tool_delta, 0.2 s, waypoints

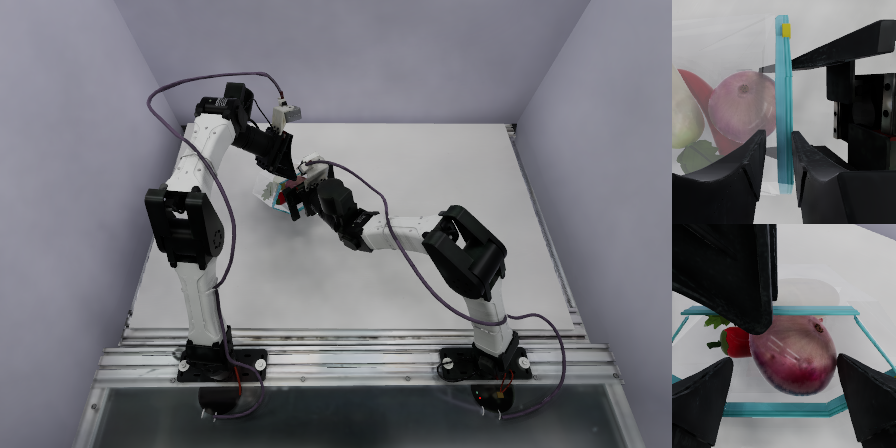R -92 731 529, -59 23 78, 80 0 60, 88. L -113 671 540, 73 68 12, 53 -44 -72, 22. Camera 856, 0 86 50, 100 0 0

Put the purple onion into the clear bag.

R513501460500500502501 L500500500500500500495
